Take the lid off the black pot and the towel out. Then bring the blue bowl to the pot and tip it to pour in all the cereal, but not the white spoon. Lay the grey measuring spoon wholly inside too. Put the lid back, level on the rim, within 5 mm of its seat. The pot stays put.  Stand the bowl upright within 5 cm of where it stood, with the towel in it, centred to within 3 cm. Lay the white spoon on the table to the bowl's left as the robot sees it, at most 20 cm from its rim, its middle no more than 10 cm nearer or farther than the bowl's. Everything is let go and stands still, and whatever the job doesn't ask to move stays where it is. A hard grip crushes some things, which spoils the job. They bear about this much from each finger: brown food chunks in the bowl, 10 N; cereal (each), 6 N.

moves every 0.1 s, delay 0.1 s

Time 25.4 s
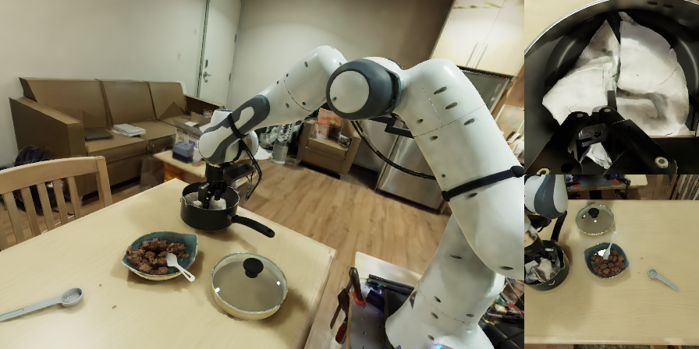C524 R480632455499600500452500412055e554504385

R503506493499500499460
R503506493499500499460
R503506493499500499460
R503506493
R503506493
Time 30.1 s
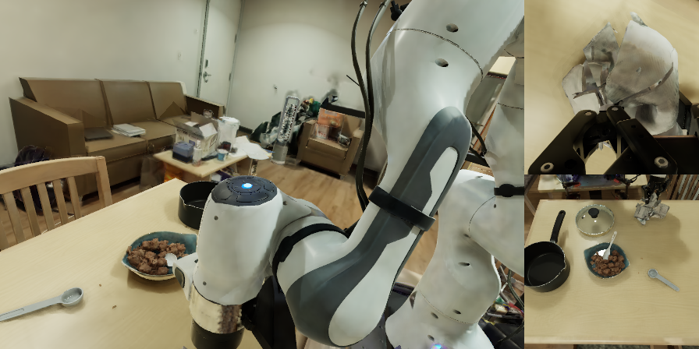C524 R501623312501600497497497400048e574472338

R503506504503501500490
R504503504503501500490
R504500504503501500490
R504498504503501501490
R504497504503501501490
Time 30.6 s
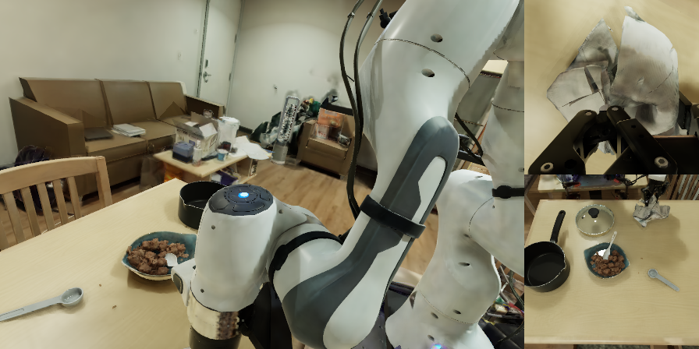C524 R501626312501600497497497400048e572474338

R504497504503501501490
R505497503503501500490
R505497503
R505497503
R505497503
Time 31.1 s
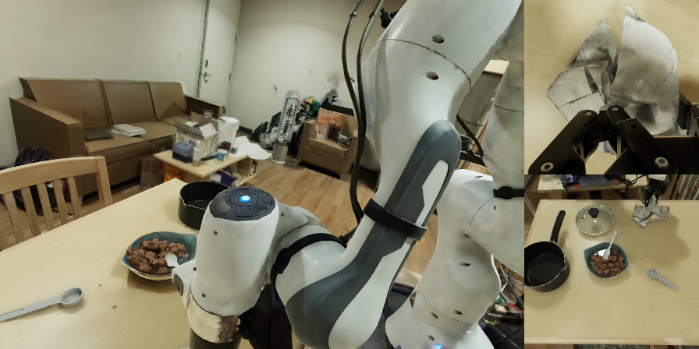C524 R501626312500600499496499400048e572474338

R504496503
R503496502
R502496501
R502498501
hold
